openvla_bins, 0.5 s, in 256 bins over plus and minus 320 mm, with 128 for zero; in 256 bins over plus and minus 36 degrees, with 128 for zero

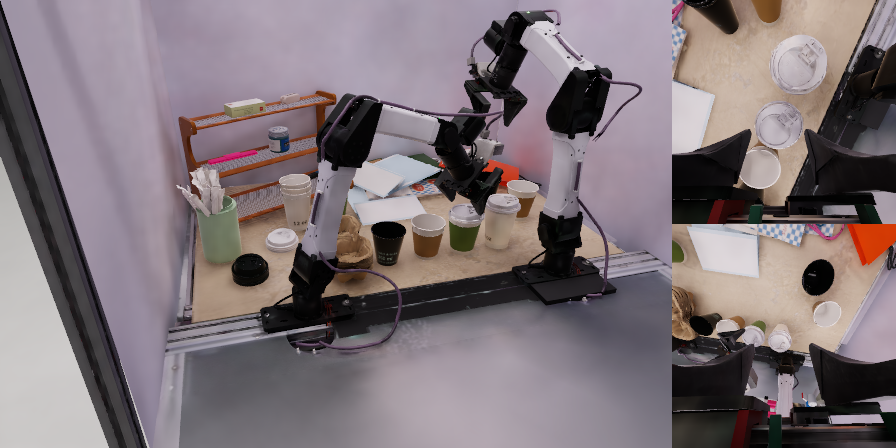R 413 -271 1226, -18 68 71, 92 -13 36, 85. L 333 -57 1177, 55 48 69, 56 40 -72, 85. Camera 675, -1 -87 -49

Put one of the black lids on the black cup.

128 128 128 128 128 128 253 84 133 115 127 97 111 255
